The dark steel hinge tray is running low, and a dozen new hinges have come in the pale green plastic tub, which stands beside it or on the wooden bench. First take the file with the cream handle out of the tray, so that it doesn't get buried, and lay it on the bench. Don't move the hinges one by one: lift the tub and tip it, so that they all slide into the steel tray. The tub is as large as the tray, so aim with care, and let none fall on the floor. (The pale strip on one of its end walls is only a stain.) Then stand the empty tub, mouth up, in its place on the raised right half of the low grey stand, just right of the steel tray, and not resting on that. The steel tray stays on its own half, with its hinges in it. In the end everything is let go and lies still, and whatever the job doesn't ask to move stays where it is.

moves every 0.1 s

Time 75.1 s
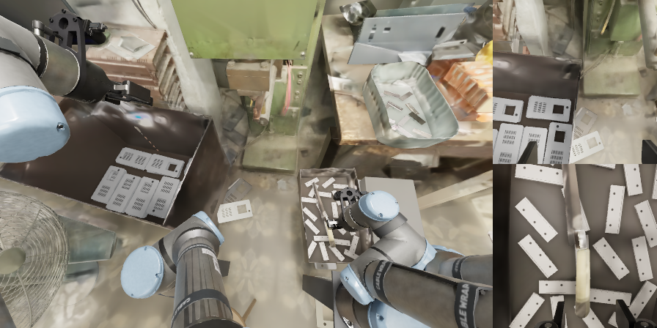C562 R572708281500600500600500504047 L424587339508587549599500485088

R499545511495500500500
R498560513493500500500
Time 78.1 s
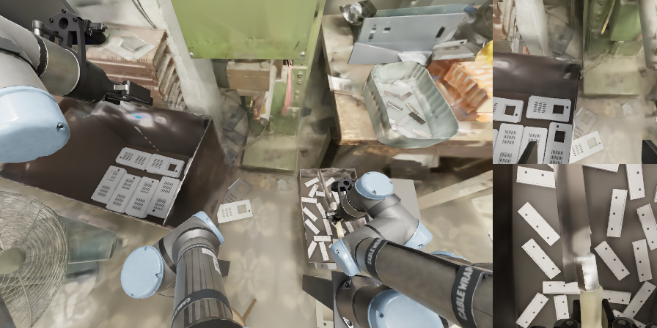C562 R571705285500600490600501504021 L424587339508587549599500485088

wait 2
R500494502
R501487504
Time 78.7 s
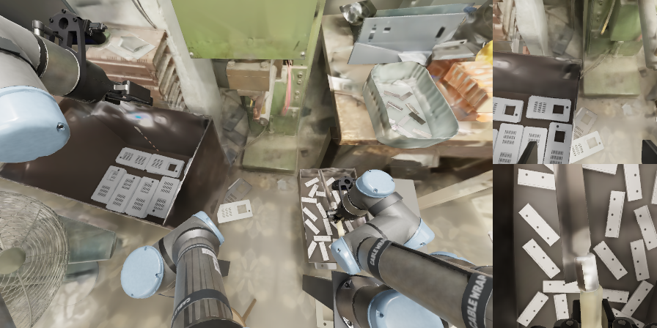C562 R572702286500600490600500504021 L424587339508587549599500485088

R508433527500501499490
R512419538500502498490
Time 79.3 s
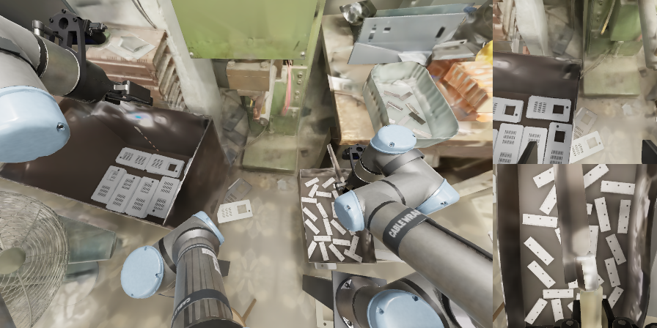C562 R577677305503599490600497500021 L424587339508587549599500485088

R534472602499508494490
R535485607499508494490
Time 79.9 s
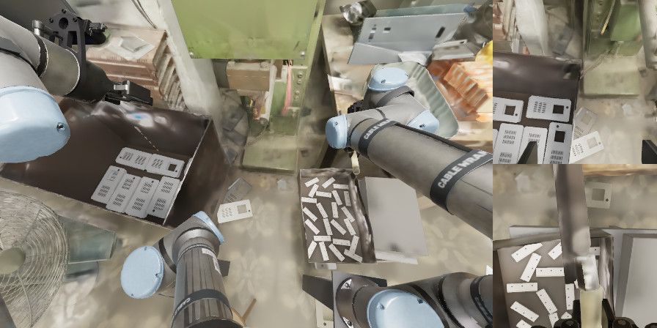C562 R587671340509599489599490490021 L424587339508587549599500485088

R537504611499508494490
R536504611499508494490
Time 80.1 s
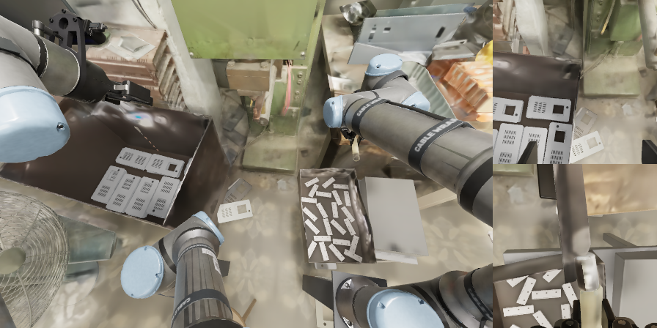C562 R592672354511599488598487487021 L424587339508587549599500485088

R536504611499508494490
R536504611499507495490
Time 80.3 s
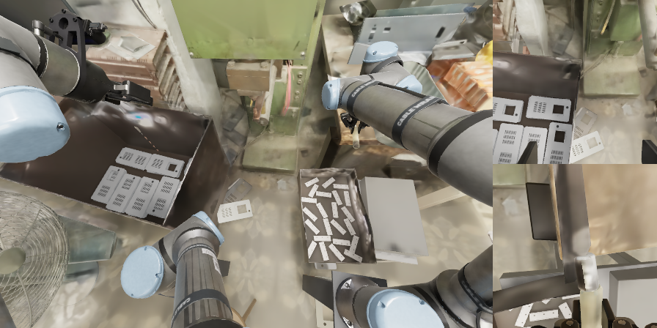C562 R597672371514598487597484483021 L424587339508587549599500485088

R535512608499506495490
R534519605499505496490
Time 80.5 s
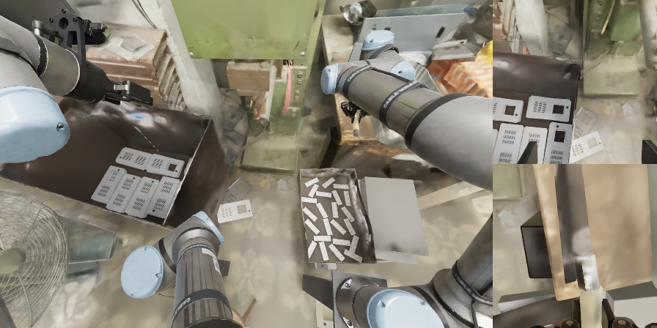C562 R601673384516598486596482480021 L424587339508587549599500485088

R527532584500503498490
R521543565
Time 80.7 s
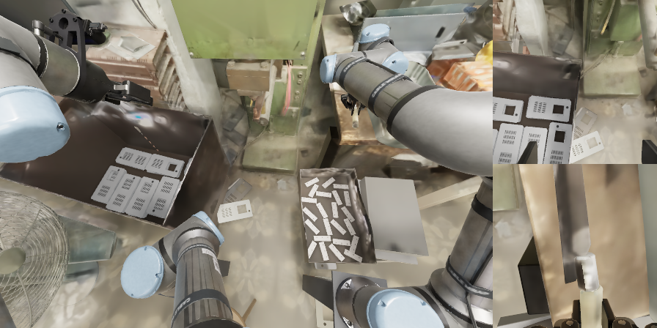C562 R604676396517598486596481479021 L424587339508587549599500485088

R514543542
R508540525
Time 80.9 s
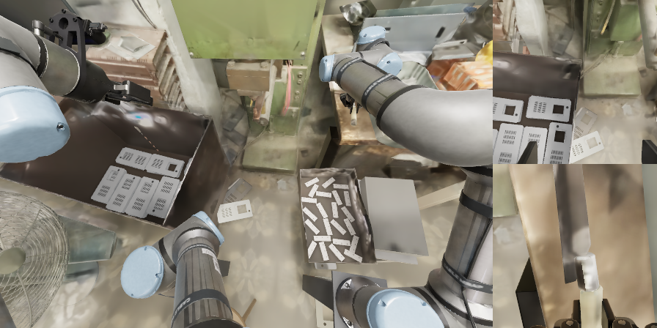C562 R606680401517598486596481478021 L424587339508587549599500485088

R505532515
R502526508
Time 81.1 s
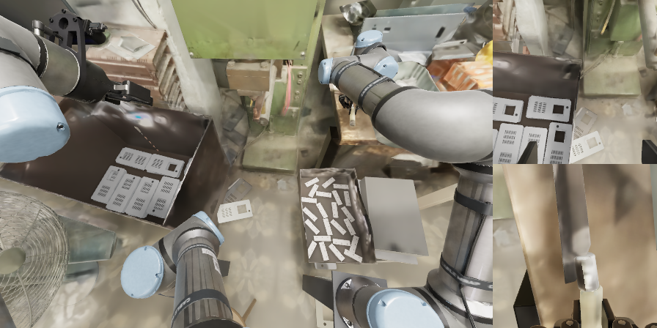C562 R607685403517598486596481478021 L424587339508587549599500485088

R501518505
R500511503
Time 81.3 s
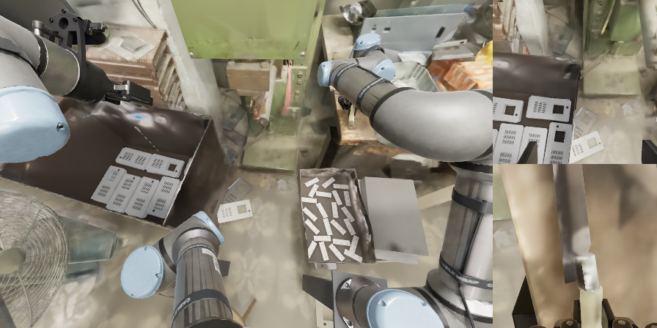C562 R607687404517598486596481478021 L424587339508587549599500485088

R500507502500500500515
R500504501500500500515
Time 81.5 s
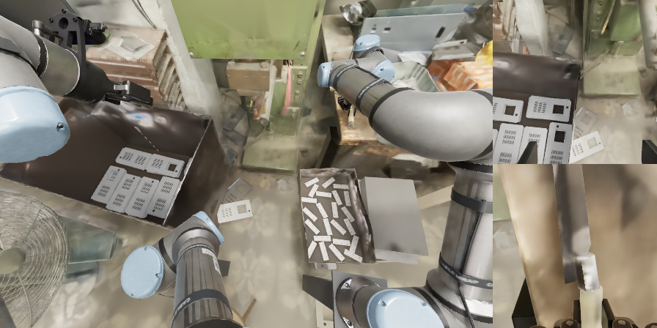C562 R607689404517598486596481478021 L424587339508587549599500485088

R500502501500500500515
R500501501500500500515
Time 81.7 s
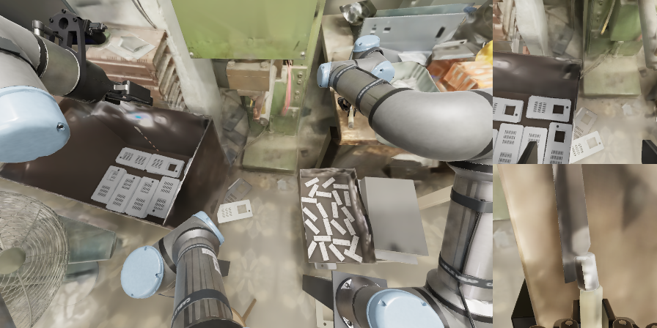C562 R607689404517598486596481478028 L424587339508587549599500485088

R500500501500500500514
hold
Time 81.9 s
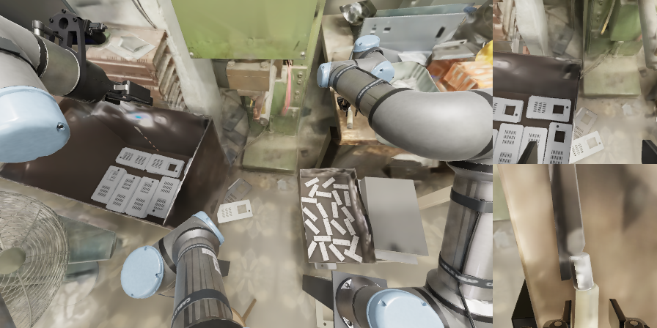C562 R607689404517598486596481478035 L424587339508587549599500485088

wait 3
R499493500
R499485500
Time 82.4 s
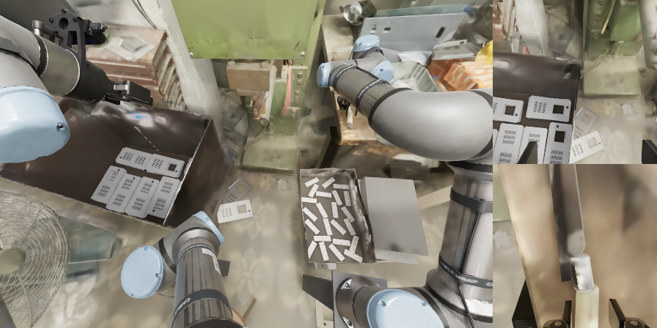C562 R607689405517598486596481478035 L424587339508587549599500485088

R497464502500500500506
R495444504500500500506
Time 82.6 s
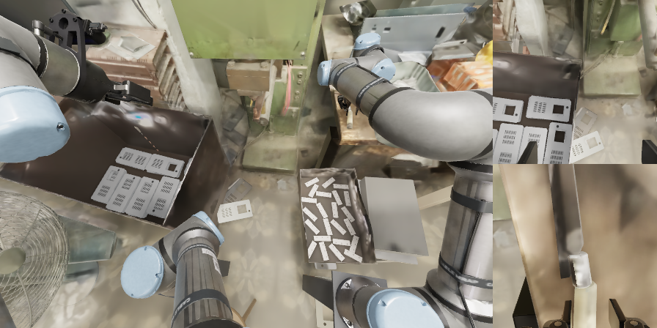C562 R607686405517598485596481478035 L424587339508587549599500485088

R495420506501499501510
R494403506502499502510
